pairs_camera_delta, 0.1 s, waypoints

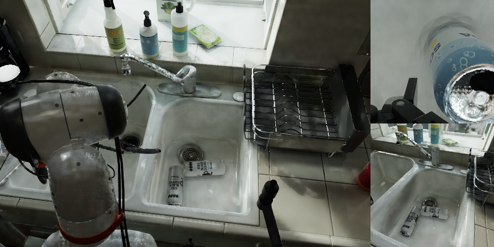R -389 175 1206, -6 61 79, -93 -33 18, 87. Camera 919, 0 -61 -79

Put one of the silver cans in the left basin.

position x=+0 y=-1 z=-1 rotation rx=+0.2 ry=+0.3 rz=+0.2 grip=+1
